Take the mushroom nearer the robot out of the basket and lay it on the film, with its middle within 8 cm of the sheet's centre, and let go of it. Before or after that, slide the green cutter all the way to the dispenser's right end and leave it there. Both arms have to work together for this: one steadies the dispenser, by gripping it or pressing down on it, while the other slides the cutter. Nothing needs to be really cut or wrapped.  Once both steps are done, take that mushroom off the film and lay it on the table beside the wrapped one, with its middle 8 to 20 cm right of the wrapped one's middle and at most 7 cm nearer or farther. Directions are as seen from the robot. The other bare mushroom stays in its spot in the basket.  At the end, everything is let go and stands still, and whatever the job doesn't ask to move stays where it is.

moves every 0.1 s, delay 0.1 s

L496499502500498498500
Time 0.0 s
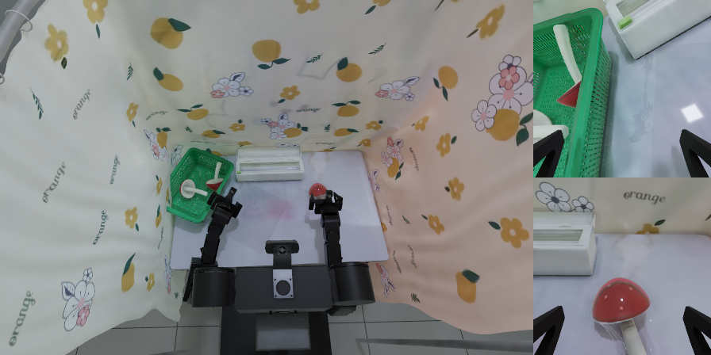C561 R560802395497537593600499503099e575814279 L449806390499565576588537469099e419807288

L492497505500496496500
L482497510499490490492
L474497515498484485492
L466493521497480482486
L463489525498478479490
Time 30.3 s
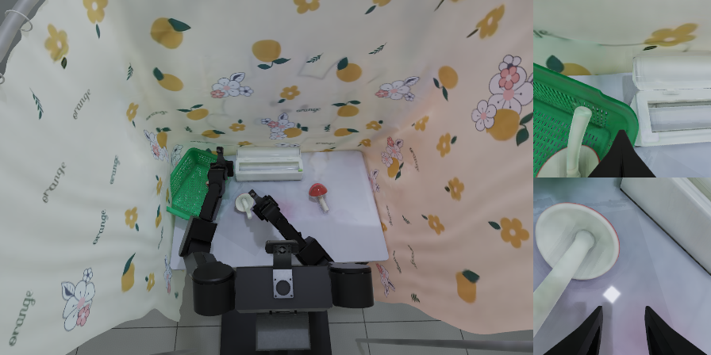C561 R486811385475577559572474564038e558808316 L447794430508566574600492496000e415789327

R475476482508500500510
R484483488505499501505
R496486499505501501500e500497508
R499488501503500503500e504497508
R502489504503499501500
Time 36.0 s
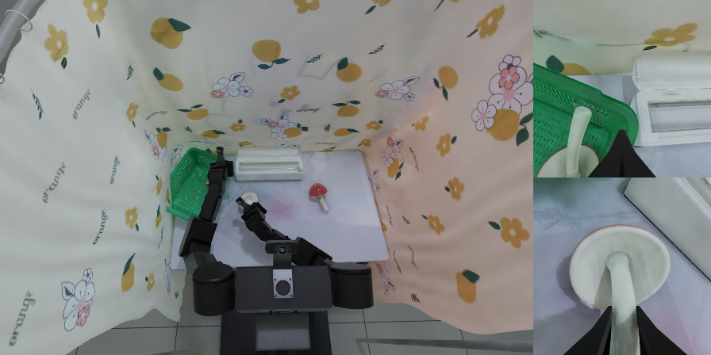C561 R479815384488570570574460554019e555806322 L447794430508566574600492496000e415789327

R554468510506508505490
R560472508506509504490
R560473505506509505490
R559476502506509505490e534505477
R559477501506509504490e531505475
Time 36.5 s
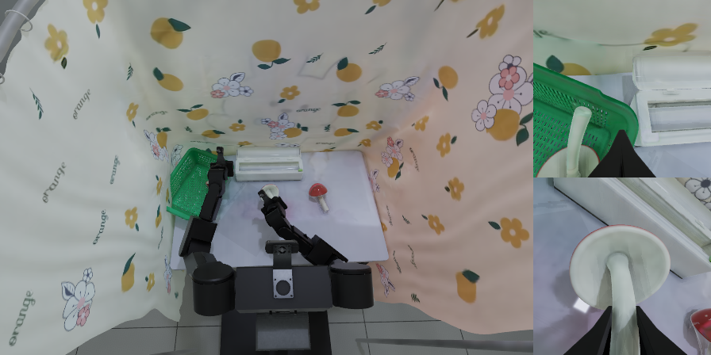C561 R505805389496565576581458540019e572805320 L447794430508566574600492496000e415789327

R560477501506510505490
R562475504507509504490
R562474504506509504490
R561475502506509503490e530496479
R560475502507509503490e527496477
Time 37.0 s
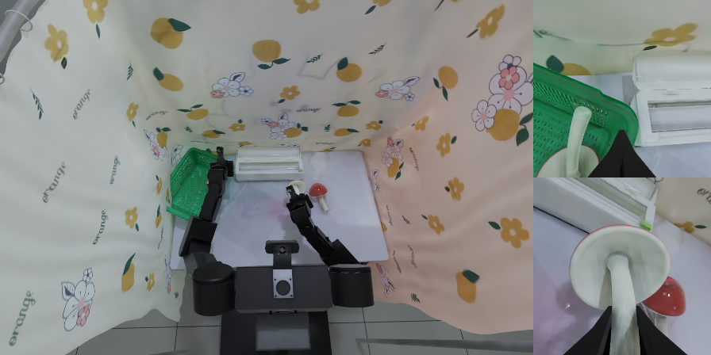C561 R535800391507561579588459524019e589804311 L447794430508566574600492496000e415789327

R559478500506509504490
R561478501506509502490
R560485503505509501490
R555494503503509501490
R551511503498509500490e516494482
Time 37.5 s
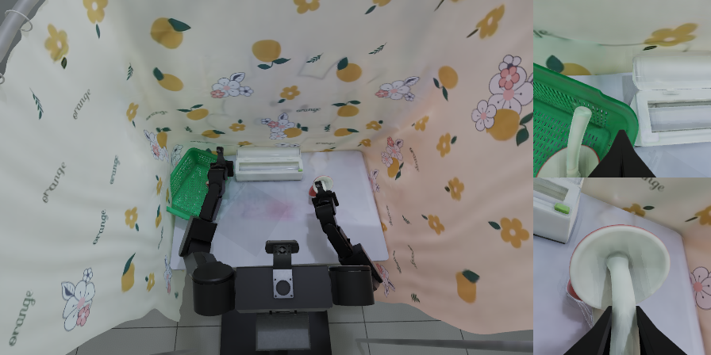C561 R564796394518558580591460509019e603800302 L447794430508566574600492496000e415789327

R550524505496509500490e512496483
R547532505494509500490
R548535504493509499490
R539530505495507500490
R531528504496506500490
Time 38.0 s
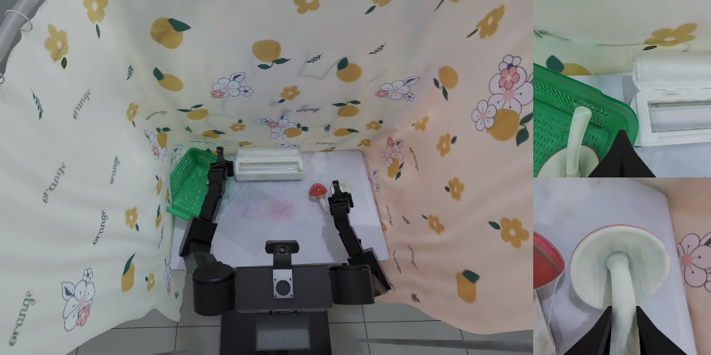C561 R586811397528566570592460501019e609798297 L447794430508566574600492496000e415789327

R517522502498504500490
R509517500499502501490
R502508500
R500505499
R500505498
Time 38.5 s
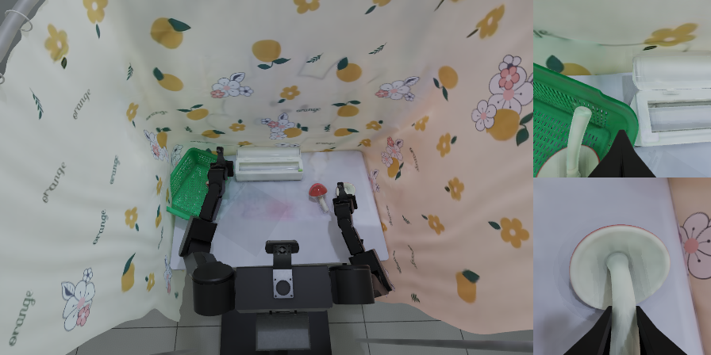C561 R592820398532567567591459498019e609797296 L447794430508566574600492496000e415789327

R499504497
R499504497
R499504497
R500504497
R500503497
R499504497
R498504497
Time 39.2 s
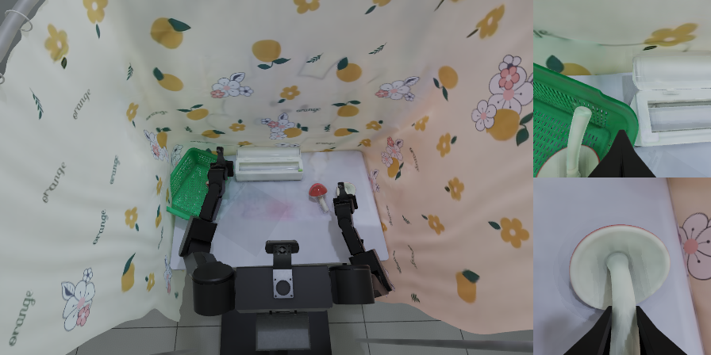C561 R593820399532567567591459498019e609797296 L447794430508566574600492496000e415789327

R498504497
R498503498
R499502498
R499502498
R499502499
R499502499
R499502499
R499502499
R499502499
R499502499
R499502499
R499502499
R499502499498500500532
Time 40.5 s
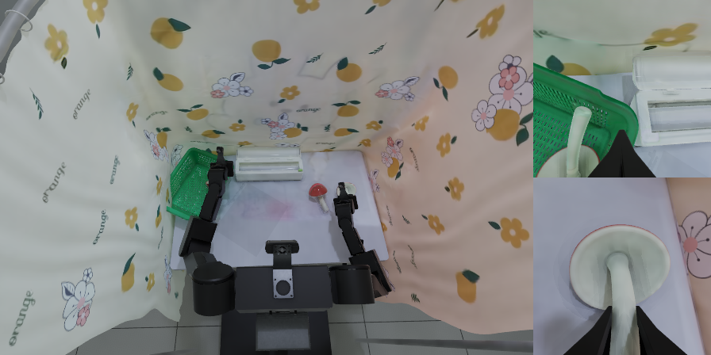C561 R593820398532567567591460497019e609798295 L447794430508566574600492496000e415789327

R499502499499500500532
R498496504502499500523
R497485509504499500505
R498485509504499500500
R499487507503499500500
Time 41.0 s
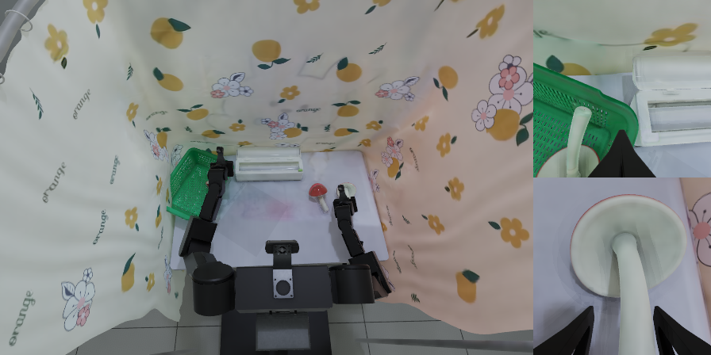C561 R593825396532570564592460498049e609798294 L447794430508566574600492496000e415789327

R500491504
R499492501
R499491499
R495483496
R493477493
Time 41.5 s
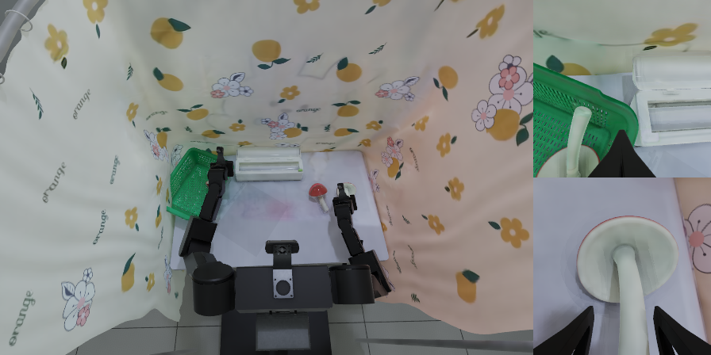C561 R592821396531570565592461498049e609798295 L447794430508566574600492496000e415789327

R488467490502500499508
R487463488502500499508
R486464490503498499507
R489468492503499498500
R495478495502499498500
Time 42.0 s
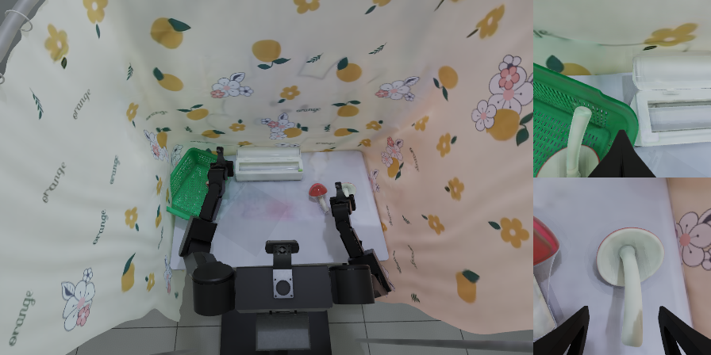C561 R585808391530571564592462498058e609798295 L447794430508566574600492496000e415789327

R497485498
R501493498
R503495499
R504497500
R504498500
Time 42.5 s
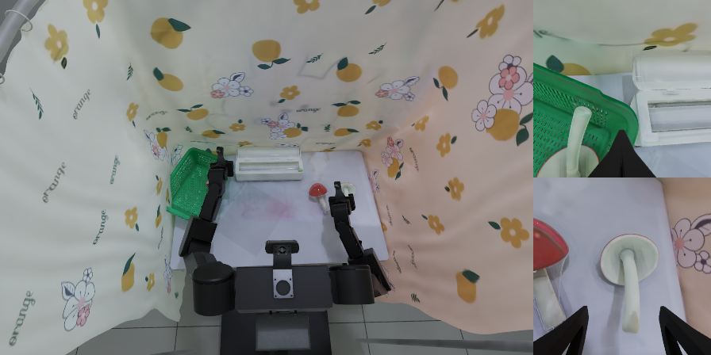C561 R583803389530570565593462498059e609798296 L447794430508566574600492496000e415789327

R504498500
R504498500
R504498500
R503498500
hold
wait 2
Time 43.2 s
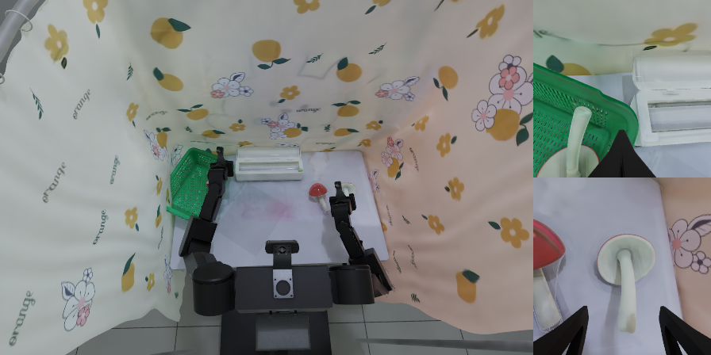C561 R584803389530569566592461498059e610797296 L447794430508566574600492496000e415789327

hold
hold
hold
hold
hold
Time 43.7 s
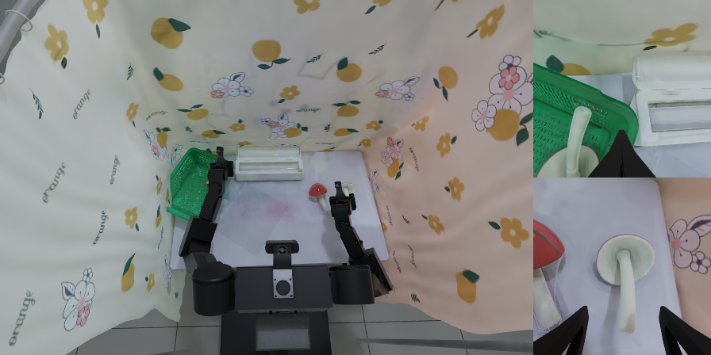C561 R584803389531569566592461498059e610797296 L447794430508566574600492496000e415789327

hold
hold
hold
hold
hold
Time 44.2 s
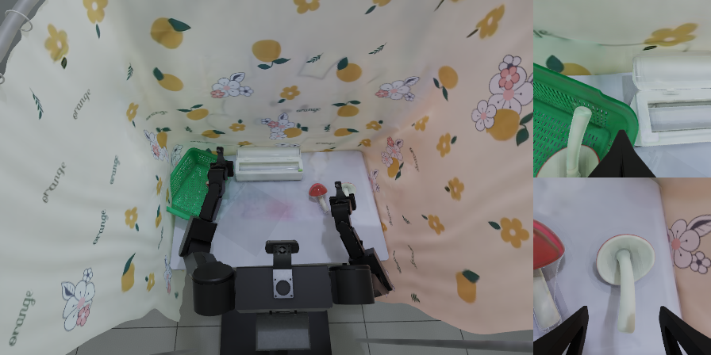C561 R584803389531569566592461498059e610797296 L447794430508566574600492496000e415789327

done
